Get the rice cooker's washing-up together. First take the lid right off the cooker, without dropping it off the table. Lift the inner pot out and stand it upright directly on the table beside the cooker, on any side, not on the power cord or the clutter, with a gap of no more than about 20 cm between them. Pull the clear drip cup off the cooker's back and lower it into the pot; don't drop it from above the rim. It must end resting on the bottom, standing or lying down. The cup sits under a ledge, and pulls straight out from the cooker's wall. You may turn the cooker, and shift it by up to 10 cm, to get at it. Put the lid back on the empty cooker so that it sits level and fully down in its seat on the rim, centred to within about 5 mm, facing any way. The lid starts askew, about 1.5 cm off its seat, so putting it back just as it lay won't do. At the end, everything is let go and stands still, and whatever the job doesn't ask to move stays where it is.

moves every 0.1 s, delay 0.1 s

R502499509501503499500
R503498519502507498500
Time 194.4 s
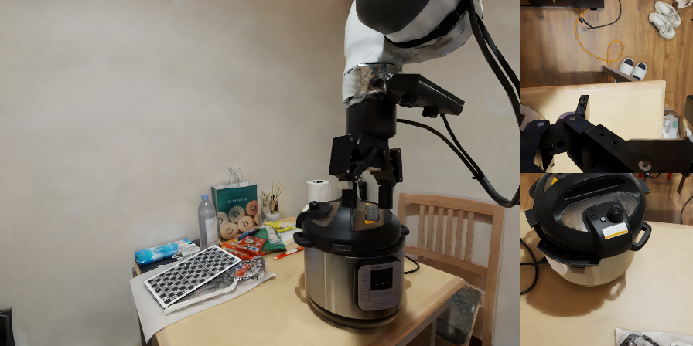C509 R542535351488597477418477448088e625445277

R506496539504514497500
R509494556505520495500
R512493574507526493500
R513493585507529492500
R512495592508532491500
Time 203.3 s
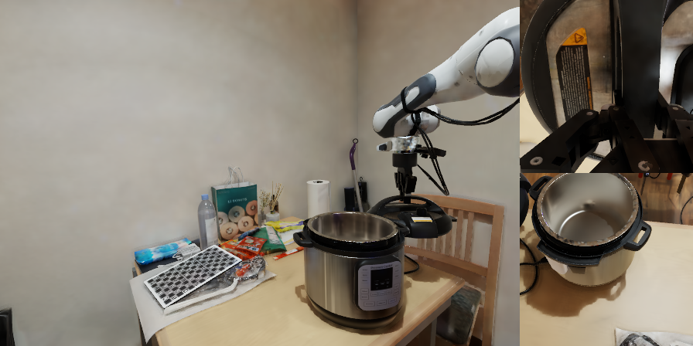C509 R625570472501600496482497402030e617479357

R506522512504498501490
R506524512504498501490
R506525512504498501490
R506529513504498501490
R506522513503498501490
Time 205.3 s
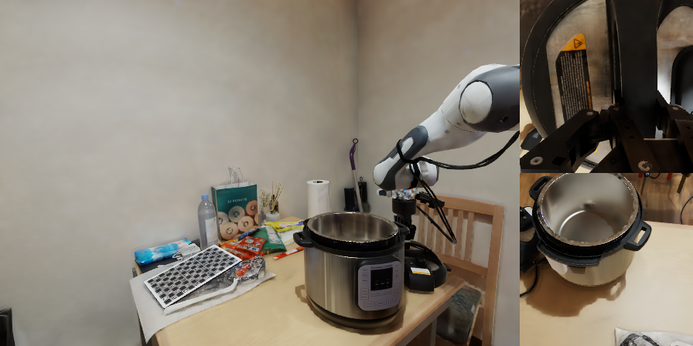C509 R624608471502600497483497402030e617492364

R493514514503498502490
R493514514503498502490
R493514514503498502490
R493514514503498502527
R493514514503498502527
R493514514503498502527
R497512513503499501518
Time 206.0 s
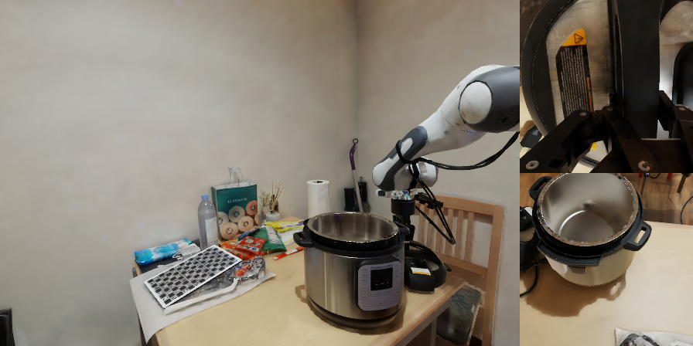C509 R623609471501600498483498401044e617493364

R503508512502499501508
R505503510
R506499507
R505497504
R503497500
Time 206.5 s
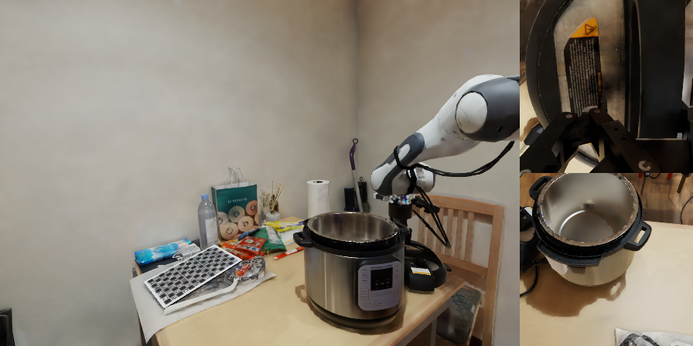C509 R622612475500600500484500401057e617496366

R502497498
R502497498
R502497498
R501497498
R501498498
R500498498
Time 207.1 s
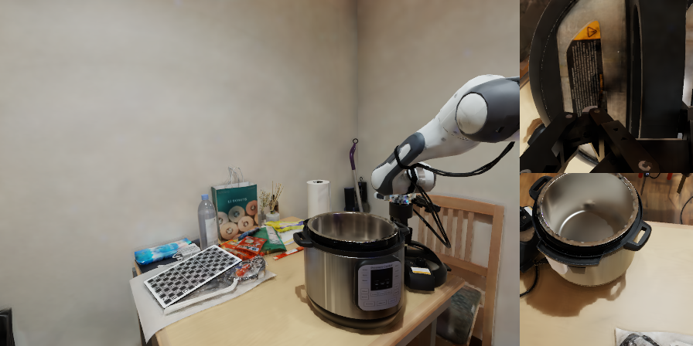C509 R622612475500600500484500401057e617496366

R500499498
R500499498
R500499498
R500499498
R499499498
R499499498
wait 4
R499488499
R500477499
R499459499
R500446498
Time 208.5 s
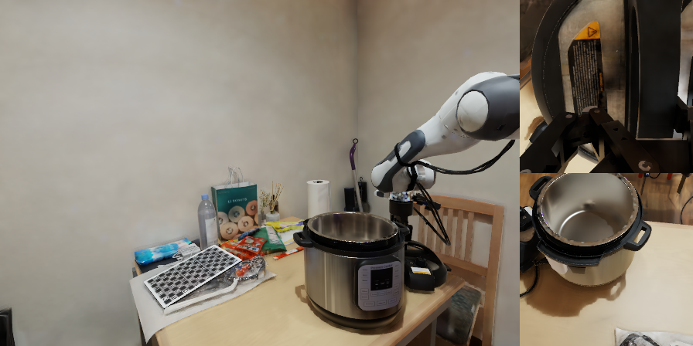C509 R622608475500600500484500401057e617493364

R499433497499502500500
R498426495499503500500
R497420492497505500500
R495418491497506500500
R487420486496508501500
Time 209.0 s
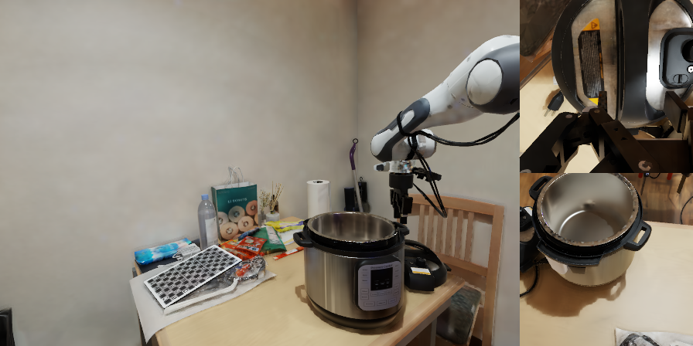C509 R622583474499600498483498401057e617484359

R479423481495510501500
R462442468494512502494
R447459458494513502494
R437482448494513502492
R432499439493513502500
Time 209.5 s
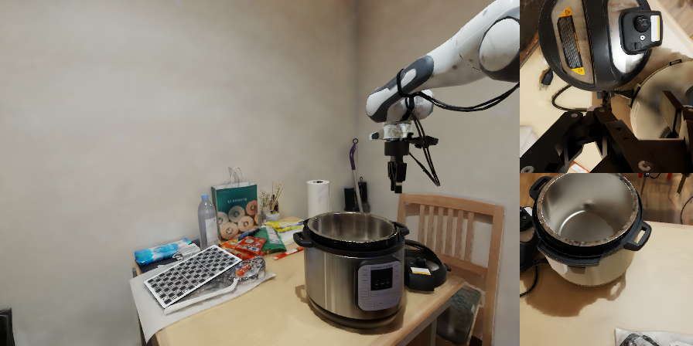C509 R611556466496600492474491404050e614473351

R432508433493513502493
R434511431493514502500
R436510432495514502491
R436509435496514503500
R436508436497514503492
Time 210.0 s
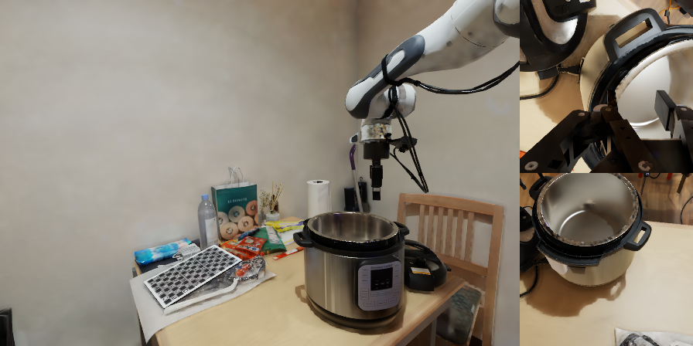C509 R585556444492598482462480410039e607462340

R437508437497514502500
R437508438497514502493
R437508439497514502500
R441513444498513502494
R446517449499511502500
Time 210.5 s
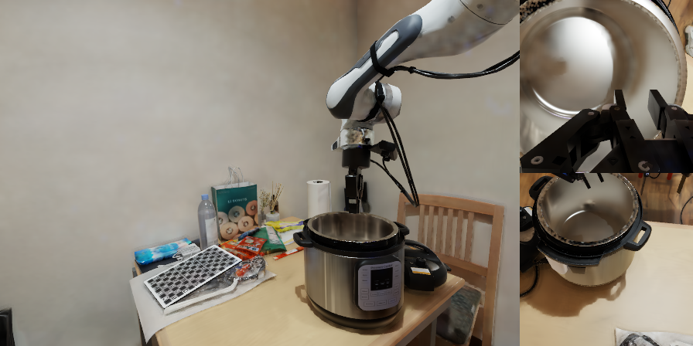C509 R557558418486596474451471418028e603455329

R459520461501509501500
R470520472502507500500
R484515486503506500500
R492509496503505501500
R497504502503505501500
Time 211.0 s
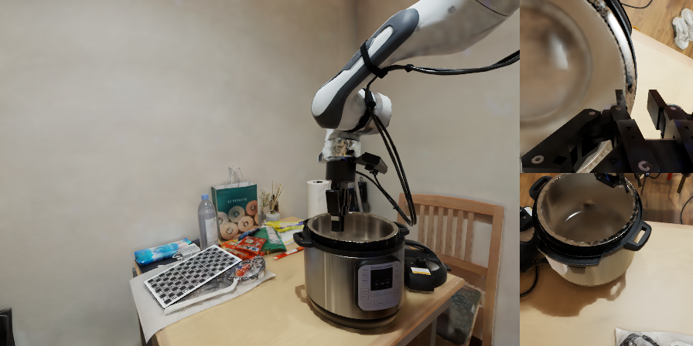C509 R546564407485595473447469421027e601453324

R498501504503504501500
R498500504503504501500
R498501504503504501500
R498501503502503501500
R499501502
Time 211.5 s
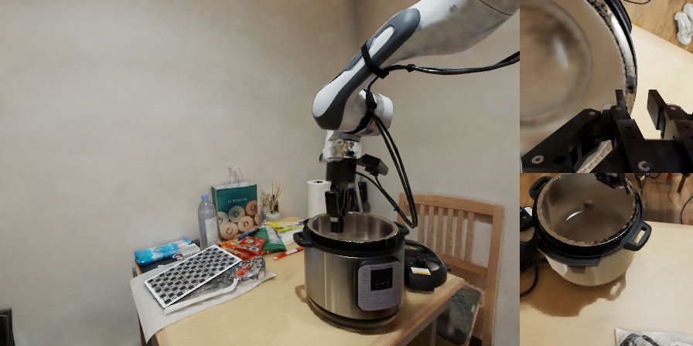C509 R546564407484596475446470422027e601452323

hold
hold
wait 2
R500507499
R499514499
R499514499
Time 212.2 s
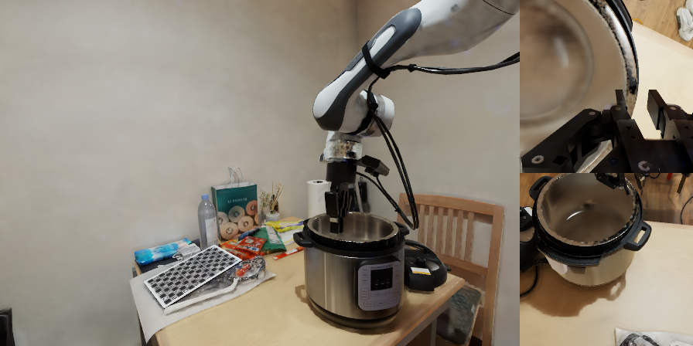C509 R546565407483596476445471422027e601452323

R498517499
R497517500
R496518500
R495515501
R494515501
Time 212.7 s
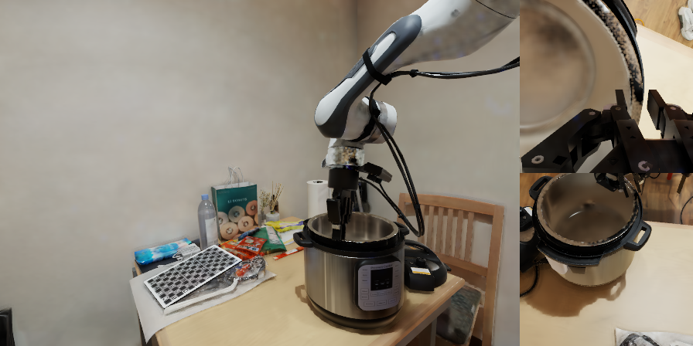C509 R546569406483596476444471423027e601452323

R494514502
R494512502
R494513502
R494514501
R494513501
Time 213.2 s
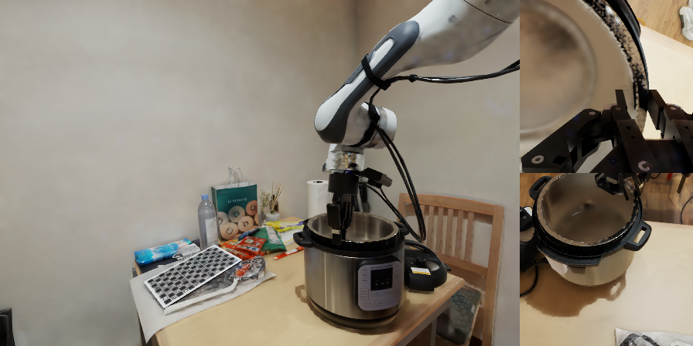C509 R546572406483596476443471423027e601453324

R494511501
R494508502
R494506502
R494506503
R495505503
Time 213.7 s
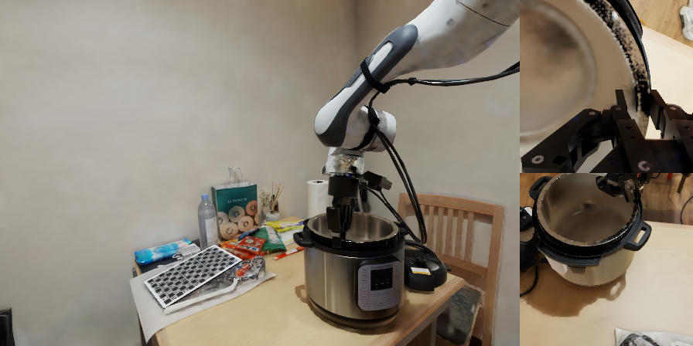C509 R546574406483596476443471423027e600453325

R496504503
R497502504
R497502503
R498502502
R499502501
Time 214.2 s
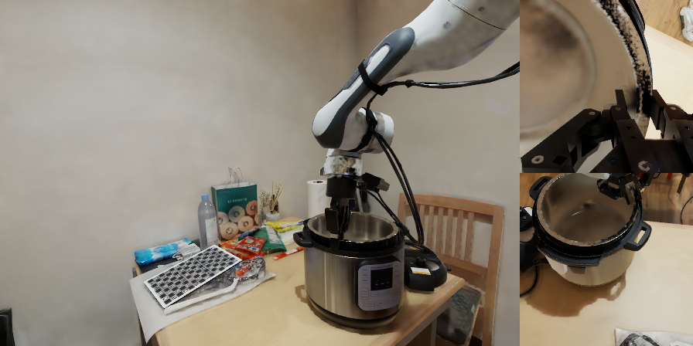C509 R545574406483596476445471422027e600454325

hold
R501502498
R501502497
R501501497
R501501497
R501501497
R501501497
R501501497
R502501497499500499474
